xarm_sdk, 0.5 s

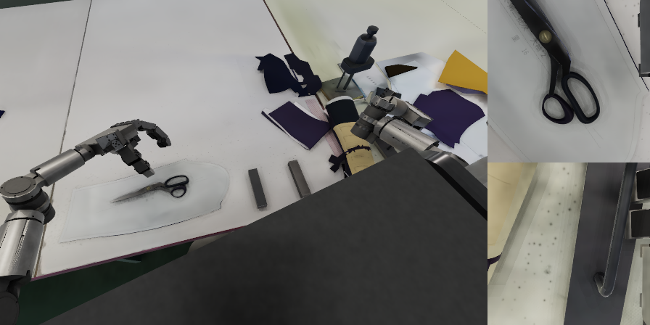R 290 -756 58, 2 41 -91, 73 61 30, 57, tips -107 -42 149, -131 -100 149, -110 -121 151, -51 -80 41, -35 -101 42. L 461 122 166, -57 -19 -80, 82 -7 -57, 124, tips -107 25 157, -173 157 137, -150 179 139, -47 84 40, -29 104 40. Base. Head -25 61. Camera 33 -24 763, 43 -20 -88, -42 -91 -1
right.set_servo_cartesian([290.3, -755.6, 58.4, 161.9, -16.7, 135.4])
right.set_gripper_position(302)
right.move_thumb(-106.8, -41.6, 149.0)
right.move_index(-131.3, -100.2, 149.0)
right.move_middle(-109.9, -120.8, 150.8)
right.move_ring(-51.5, -80.0, 41.2)
right.move_little(-34.6, -101.3, 41.8)
left.set_servo_cartesian([461.2, 121.8, 165.6, -144.3, 11.5, 93.0])
left.set_gripper_position(626)
left.move_thumb(-107.1, 25.1, 156.9)
left.move_index(-172.5, 156.6, 137.3)
left.move_middle(-149.7, 178.9, 139.0)
left.move_ring(-47.0, 83.8, 39.7)
left.move_little(-28.7, 103.5, 39.9)
base.move(0.0, 0.0, 0.0)
head.move(-24.8, 61.4)

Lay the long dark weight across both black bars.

right.set_servo_cartesian([289.5, -754.9, 46.4, 161.9, -16.7, 135.4])
right.set_gripper_position(218)
right.move_thumb(-107.4, -45.4, 146.6)
right.move_index(-121.3, -90.5, 146.4)
right.move_middle(-100.2, -110.4, 146.3)
right.move_ring(-51.7, -80.1, 40.8)
right.move_little(-34.8, -101.4, 41.5)
left.set_servo_cartesian([461.2, 121.7, 165.6, -144.3, 11.4, 93.0])
left.set_gripper_position(617)
left.move_thumb(-107.2, 25.8, 156.7)
left.move_index(-171.7, 155.8, 137.8)
left.move_ring(-46.9, 83.8, 40.2)
left.move_little(-28.7, 103.5, 40.1)
